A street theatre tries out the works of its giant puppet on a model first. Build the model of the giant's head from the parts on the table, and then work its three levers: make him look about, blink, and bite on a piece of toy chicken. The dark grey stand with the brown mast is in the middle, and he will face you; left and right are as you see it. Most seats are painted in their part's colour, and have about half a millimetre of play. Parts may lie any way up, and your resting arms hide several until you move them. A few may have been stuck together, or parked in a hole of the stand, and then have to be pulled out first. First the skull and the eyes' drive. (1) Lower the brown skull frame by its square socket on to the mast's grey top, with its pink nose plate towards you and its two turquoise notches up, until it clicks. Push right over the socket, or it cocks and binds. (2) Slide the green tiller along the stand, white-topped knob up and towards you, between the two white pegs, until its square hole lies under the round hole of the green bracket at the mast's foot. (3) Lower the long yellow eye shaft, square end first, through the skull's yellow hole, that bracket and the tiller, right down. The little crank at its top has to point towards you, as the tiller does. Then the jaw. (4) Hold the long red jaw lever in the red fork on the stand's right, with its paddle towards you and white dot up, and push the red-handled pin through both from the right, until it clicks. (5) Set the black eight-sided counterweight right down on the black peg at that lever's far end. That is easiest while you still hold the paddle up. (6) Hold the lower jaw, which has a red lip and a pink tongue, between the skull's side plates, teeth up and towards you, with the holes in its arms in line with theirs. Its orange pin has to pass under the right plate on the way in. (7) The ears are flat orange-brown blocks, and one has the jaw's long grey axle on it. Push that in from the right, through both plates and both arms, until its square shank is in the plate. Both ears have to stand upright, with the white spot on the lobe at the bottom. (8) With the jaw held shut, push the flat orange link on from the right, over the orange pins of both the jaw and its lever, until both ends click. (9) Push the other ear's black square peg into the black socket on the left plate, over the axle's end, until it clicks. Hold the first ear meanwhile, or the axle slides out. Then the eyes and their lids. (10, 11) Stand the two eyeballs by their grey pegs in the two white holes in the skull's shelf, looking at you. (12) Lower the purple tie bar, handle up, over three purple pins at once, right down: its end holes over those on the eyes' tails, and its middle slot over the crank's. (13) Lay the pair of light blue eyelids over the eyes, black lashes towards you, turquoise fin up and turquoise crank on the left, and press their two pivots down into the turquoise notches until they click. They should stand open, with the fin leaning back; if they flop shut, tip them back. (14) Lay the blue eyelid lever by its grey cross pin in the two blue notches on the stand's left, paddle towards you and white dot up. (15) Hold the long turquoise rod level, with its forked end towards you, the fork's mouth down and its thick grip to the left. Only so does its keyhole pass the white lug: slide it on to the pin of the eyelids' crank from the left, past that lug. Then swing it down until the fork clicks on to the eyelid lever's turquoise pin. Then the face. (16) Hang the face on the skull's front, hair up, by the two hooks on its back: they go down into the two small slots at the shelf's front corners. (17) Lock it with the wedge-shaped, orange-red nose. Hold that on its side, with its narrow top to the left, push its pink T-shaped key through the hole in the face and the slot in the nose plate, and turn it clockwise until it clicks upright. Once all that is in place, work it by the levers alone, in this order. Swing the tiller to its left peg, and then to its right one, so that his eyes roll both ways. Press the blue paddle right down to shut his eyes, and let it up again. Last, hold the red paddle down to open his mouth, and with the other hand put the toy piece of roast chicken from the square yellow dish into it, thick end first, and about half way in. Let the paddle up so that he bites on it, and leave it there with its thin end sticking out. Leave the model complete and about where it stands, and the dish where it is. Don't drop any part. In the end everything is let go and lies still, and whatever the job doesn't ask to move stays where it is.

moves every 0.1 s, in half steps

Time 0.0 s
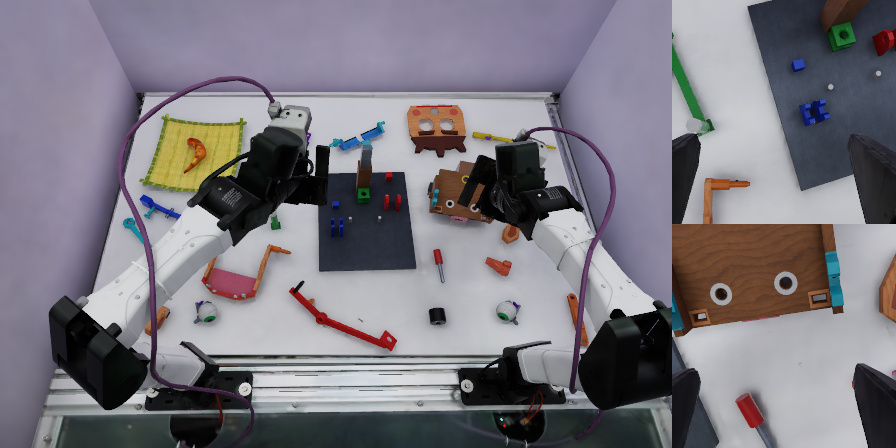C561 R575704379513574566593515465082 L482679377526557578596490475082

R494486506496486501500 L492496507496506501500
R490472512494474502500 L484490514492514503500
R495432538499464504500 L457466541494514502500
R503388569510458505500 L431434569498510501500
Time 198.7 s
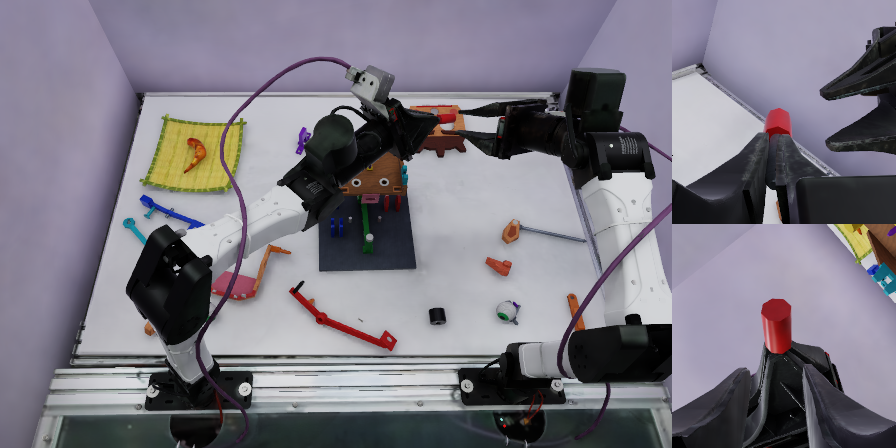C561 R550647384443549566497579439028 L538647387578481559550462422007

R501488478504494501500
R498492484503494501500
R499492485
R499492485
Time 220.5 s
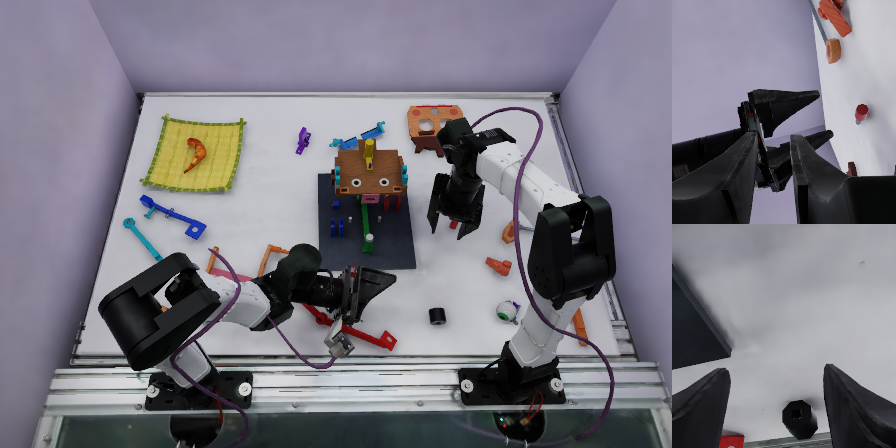C561 R557721371501600505596501473049 L525707336598521492481597517020

R460512311453460506500
R473522323455462504500
R480526337456462503500
R490528372462470501500
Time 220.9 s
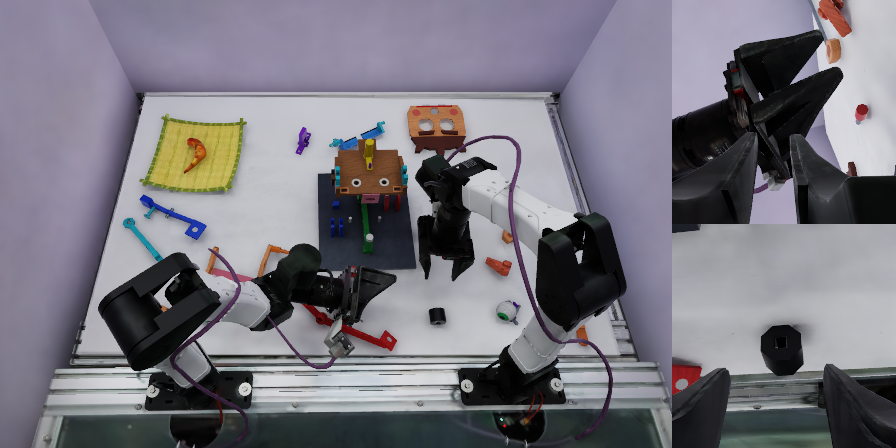C561 R550724344500599485600499495049 L525707336598521492481597517020

R498528401468478499500
R505518437476488498500
R508512457482492498500
R508506469487496498500
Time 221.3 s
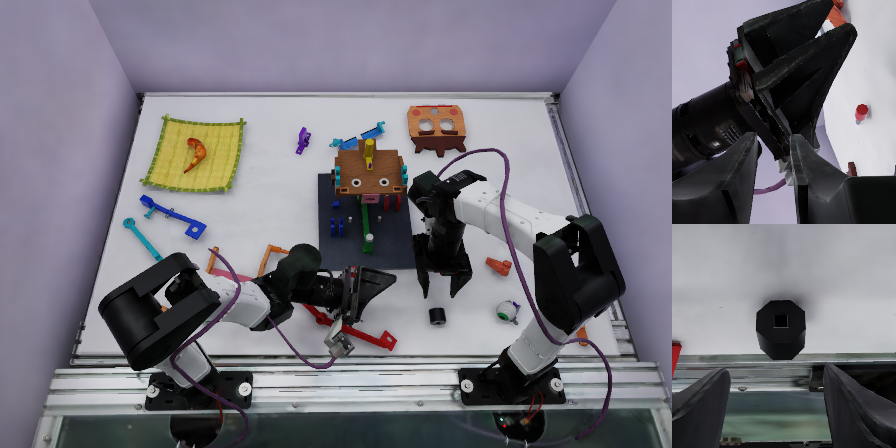C561 R549725338500598478600500501049 L525707336598521492481597517020

R509506471489496498500
R510506473489498498500
R510508473489498498500
R508506476490498497500
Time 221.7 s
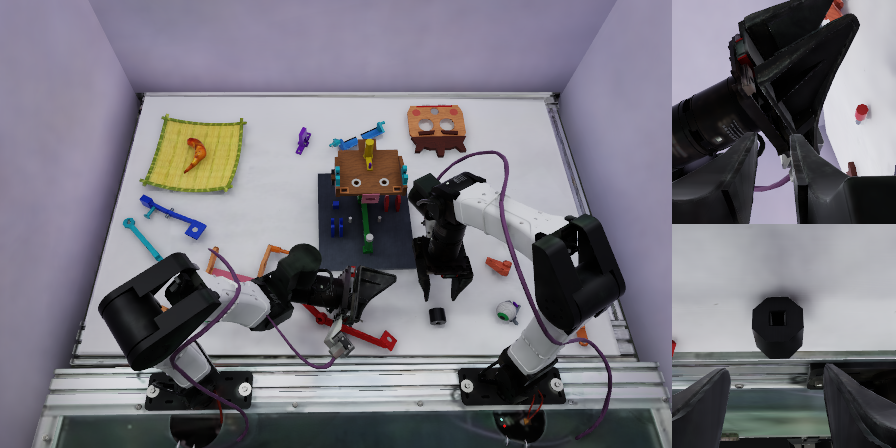C561 R550726336501597476600500502049 L525707336598521492481597517020

R507502483493498498500
R503500490
R502498495
hold
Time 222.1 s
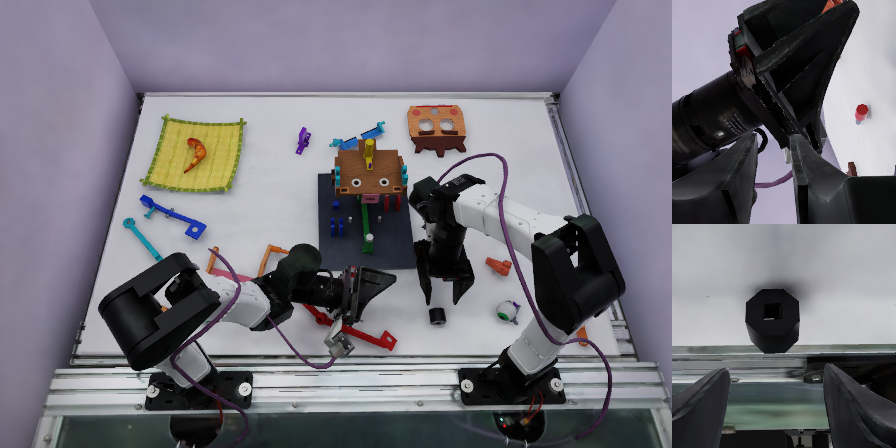C561 R551726334501596473600499502049 L525707336598521492481597517020

hold
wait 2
R494516500503500501500
R489532500507502502500
R490544495507502502500
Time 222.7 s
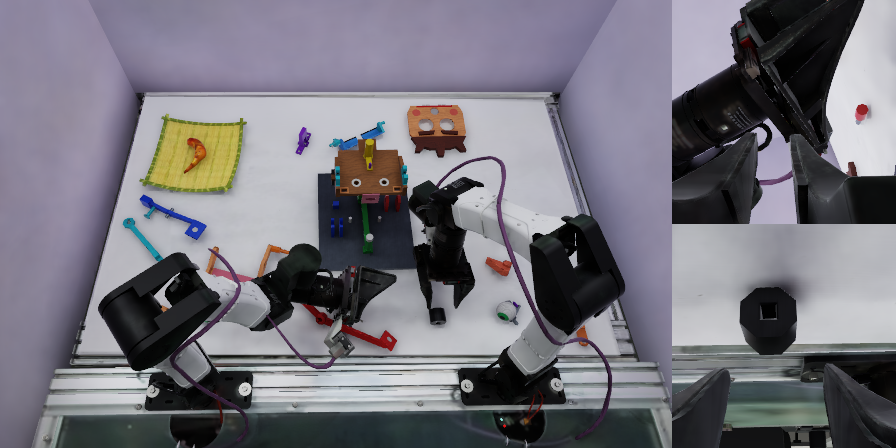C561 R551728332503596472600498504049 L525707336598521492481597517020

R489546500508502504500
R486534509510504503500
R486530514510506505500
R486528514508506504500
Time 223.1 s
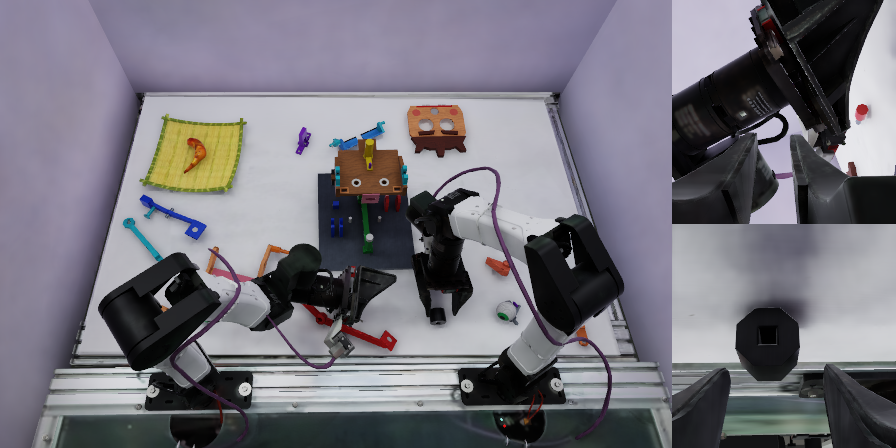C561 R551732330503596472600499505049 L525707336598521492481597517020

R490528512507506502500
R490524512505506502500
R489524510505506502500
R492526507503506501500
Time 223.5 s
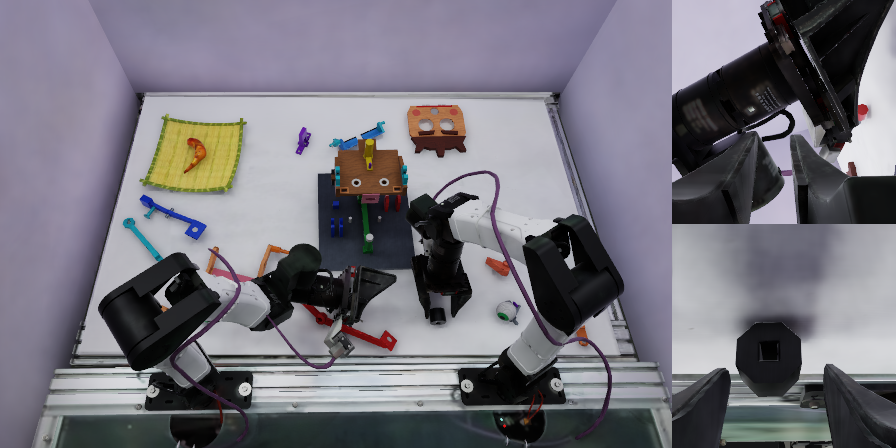C561 R551734330502596474600499505049 L525707336598521492481597517020

R492528503502506499500
R493524505502506499500
R492522507502506499500
R493518509502506499500
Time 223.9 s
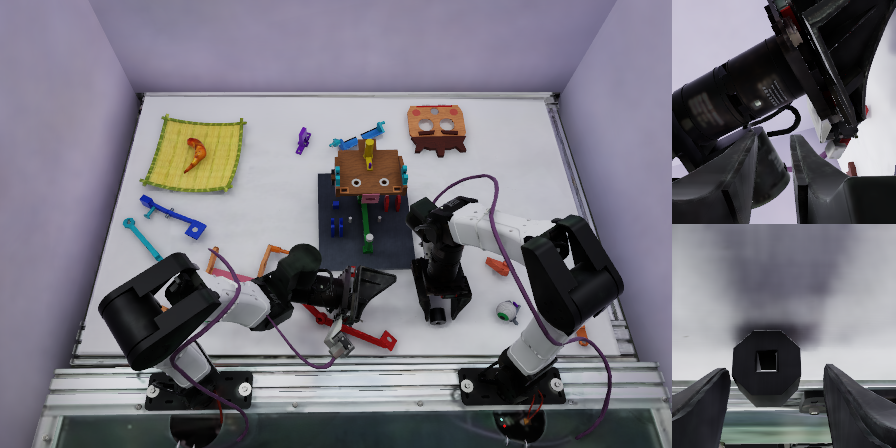C561 R551736329502596474600500505049 L525707336598521492481597517020

R491516510502506499500
R493514509502506499500
R493514509502506499500
R494512506
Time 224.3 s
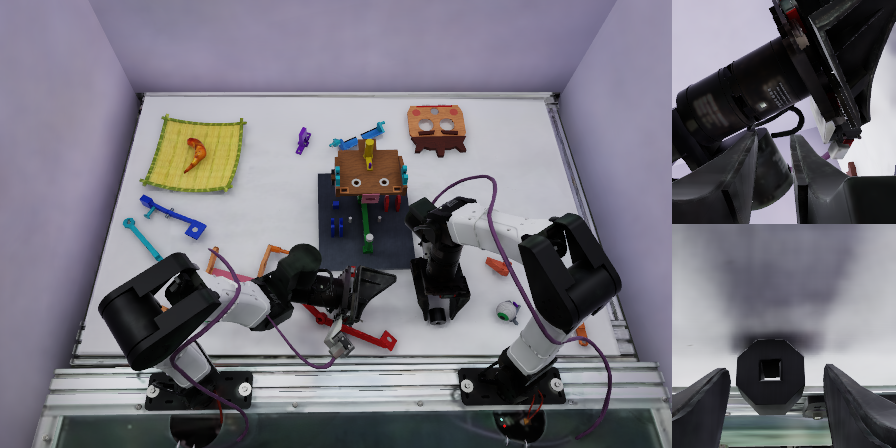C561 R551737330502597474600499504049 L525707336598521492481597517020

R496508506
R497504503
hold
hold
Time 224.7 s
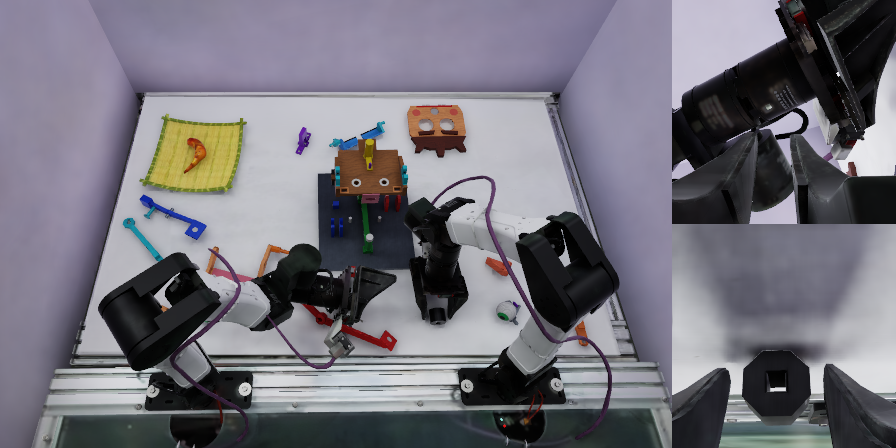C561 R550738330501597475600499502049 L525707336598521492481597517020

hold
R502500499499500498460
R502500499499500498460
R502500499500500500460
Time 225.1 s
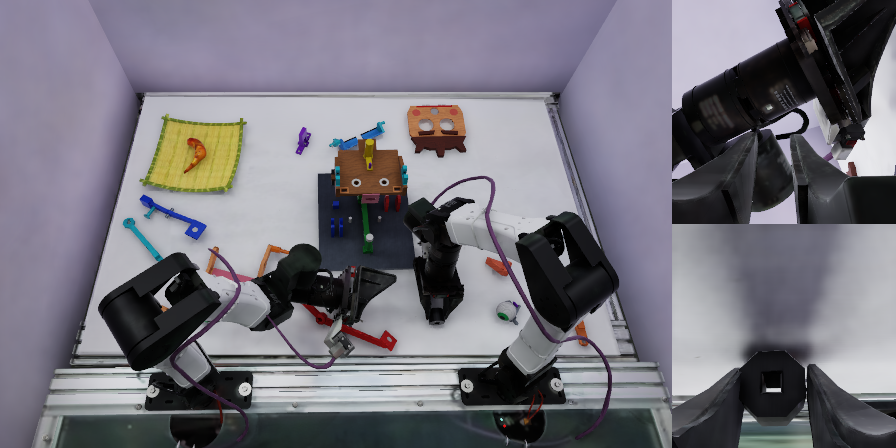C561 R550738330501597475600499502032 L525707336598521492481597517020

R502498499498500501469
R502498499500500500469
R502498499500500500469
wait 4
R508478499501500496490 L491506516477486502500
R513456502502500493490 L483512529455474504500
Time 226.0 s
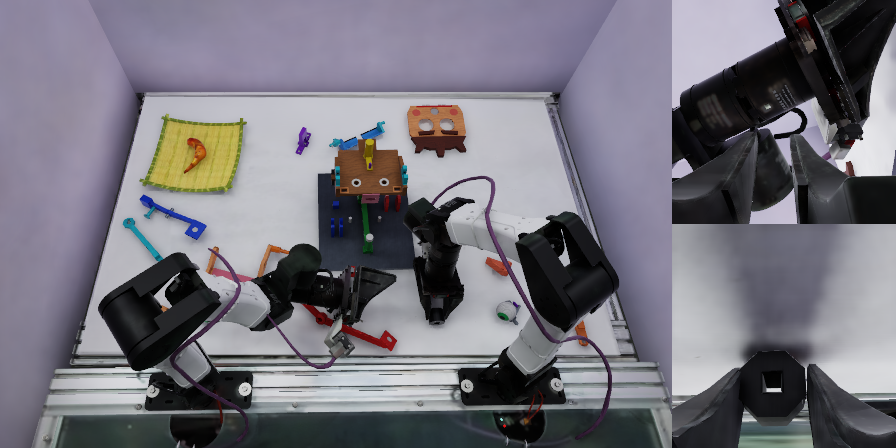C561 R550738330501597474600499502032 L525708336598521493480597513020

R520444527518498485490 L468516548430460502500
R525434557538496480490 L454514561417448500500
R525420606572496474490 L441510566409440494500
R526410637596498472490 L438504563406438487500
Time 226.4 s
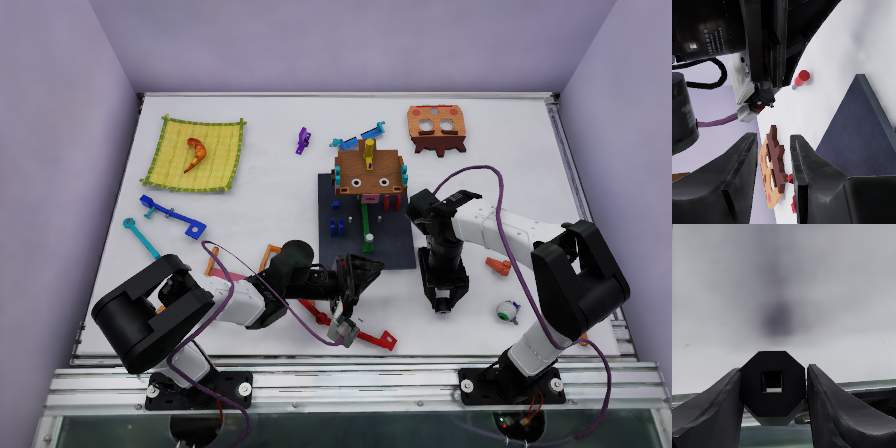C561 R553733335508599485600492503032 L520710343598522505480596480020

R521402654611504471490 L435508555402438482500
R513398667621510476490 L435514551401436478500
R505414662617516482490 L438508546401436472500
R500430653612520487490 L438500541404436464500
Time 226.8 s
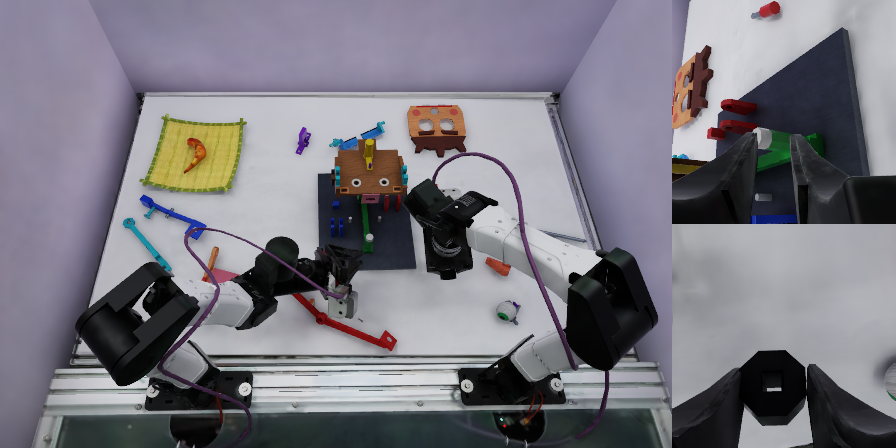C561 R555722353521592534598479497032 L510712352594521526502574433020

R500456630601522491490 L437498537404436458500
R504476607592524495490 L438498535405436455500
R504480594585526499490 L441492532409438448500
R501474591586528503490 L443486531414438444500
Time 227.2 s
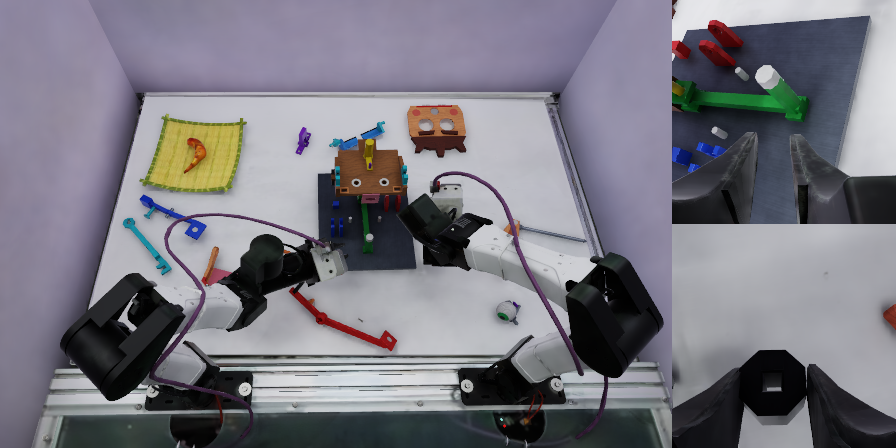C561 R557726362529576558596475484032 L502712357587519545536537414020

R502464582586528508490 L444488527414440439500
R504460575586530509490 L446484526417440434500
R511458560584532510490 L447478525421440428500
R514452552585532512490 L447476525424440425500
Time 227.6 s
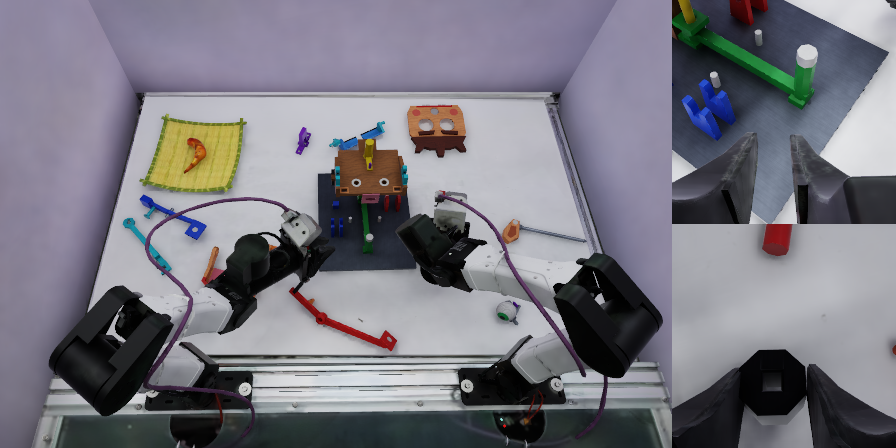C561 R560730366535558573594480471032 L494712360577517561563491423020

R519450540581532513490 L447470525429442421500
R522450531577532513490 L446464528434442417500
R523452522571530515490 L442462529439444413500
R522456515567530516490 L442462529442444410500
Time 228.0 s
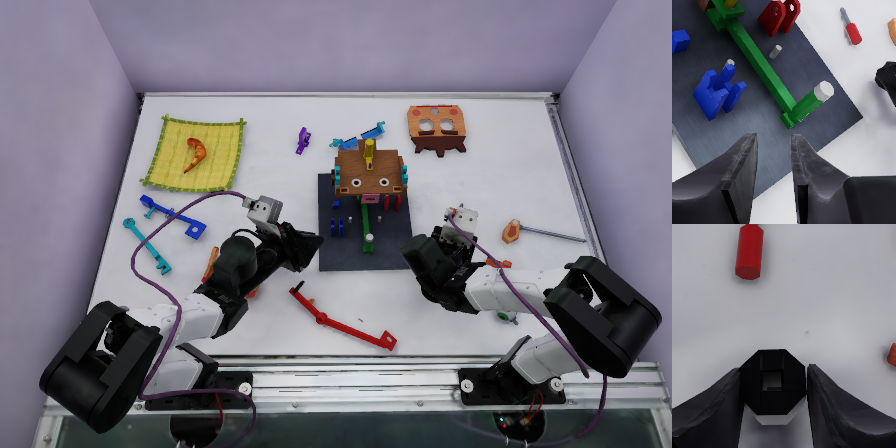C561 R564731366541541582591488461032 L487708363564514575569446452020

R520476514552524513490 L440460528449446410500
R514492514539520507490 L440454528457448411500
R505486520531516508490 L441452525467454419500
R500476519527514510490 L443454525473458425500
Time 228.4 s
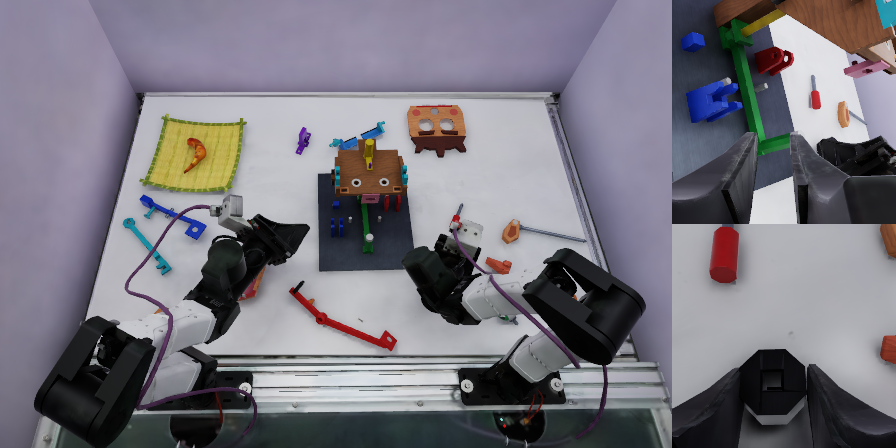C561 R566734366544533583589492455032 L480704366550511586550415482020

R498468518525512510490 L452462519481468441500
R499468515522510507490 L460470514488474453500
R501470515522510507490 L474480509494482470500
R500470513519510506490 L482488504498488482500
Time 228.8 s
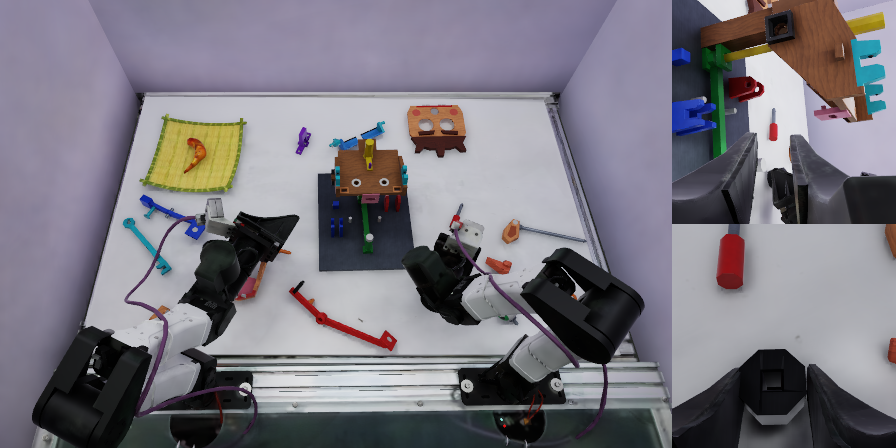C561 R565733367544532584589496455032 L476701368542509590533406494020

R502474512518510504490 L486490503500492489500
R503478508513508502490 L488492502502494493500
R500484506510506503490 L490490501503496497500
R499490504 L490490501503496497500
